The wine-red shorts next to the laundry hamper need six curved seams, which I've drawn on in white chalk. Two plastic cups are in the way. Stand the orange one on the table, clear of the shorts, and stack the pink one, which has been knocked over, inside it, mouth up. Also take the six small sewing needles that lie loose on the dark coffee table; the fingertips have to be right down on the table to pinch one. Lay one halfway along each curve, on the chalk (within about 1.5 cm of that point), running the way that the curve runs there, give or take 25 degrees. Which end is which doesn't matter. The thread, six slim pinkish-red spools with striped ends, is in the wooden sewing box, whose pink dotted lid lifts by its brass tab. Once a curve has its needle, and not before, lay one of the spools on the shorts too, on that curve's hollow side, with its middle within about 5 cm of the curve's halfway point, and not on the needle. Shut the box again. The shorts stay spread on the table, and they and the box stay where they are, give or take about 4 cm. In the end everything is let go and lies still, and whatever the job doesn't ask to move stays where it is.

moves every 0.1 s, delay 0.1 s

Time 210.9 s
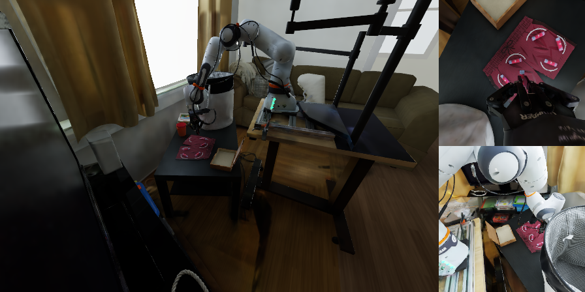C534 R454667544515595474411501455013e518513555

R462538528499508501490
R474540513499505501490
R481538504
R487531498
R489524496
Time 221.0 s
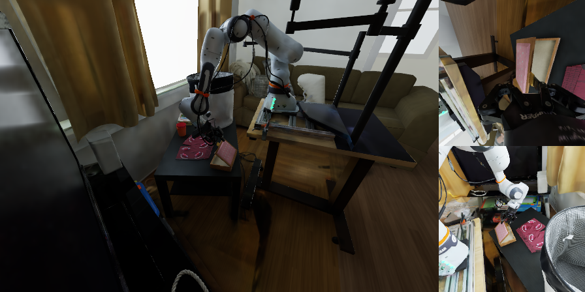C534 R500656484566575490429566524056e516503508

R476559506495499493500
R481554505495499493500
R487546503495499493500
R492538502495499494500
R495531502495499495500
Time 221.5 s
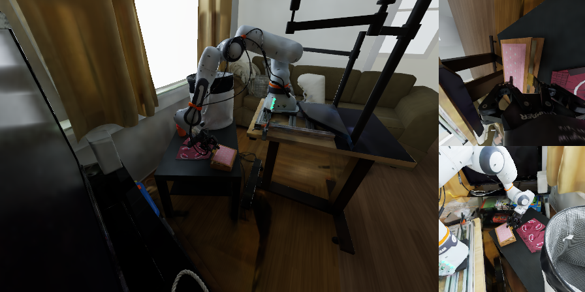C534 R494671485569571489432570524056e513523509

R497525502496499496500
R499520502496499496500
R500517502496499497500
R501514502496499497500
R502511503496499497500
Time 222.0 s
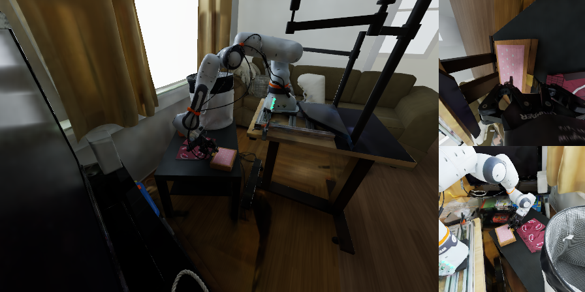C534 R493676485570570489433571523056e513531510

R503510503496499497500
R503509503496499497500
R504509503496499497500
R503509503497499498500
R501507502
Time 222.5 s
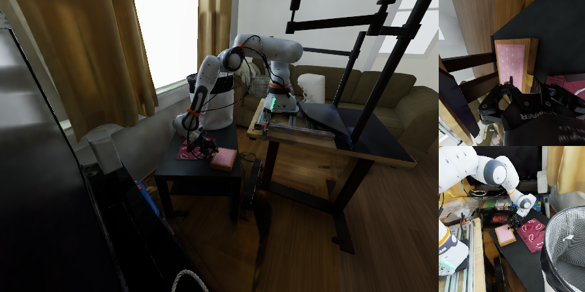C534 R493677486572569488434572521056e514533510

R499504500
R498500498
R498498497
R499497497
R501498499
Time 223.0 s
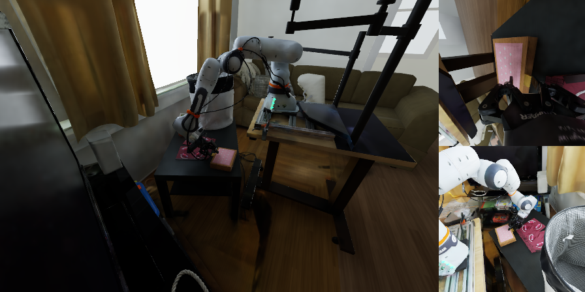C534 R493679486572568487434573520056e514536511

R502498500
R502498501
R502498501
R502498501
R502498501
R502498501
R502498501
R502498501
R501498501
R500498501
R499498500
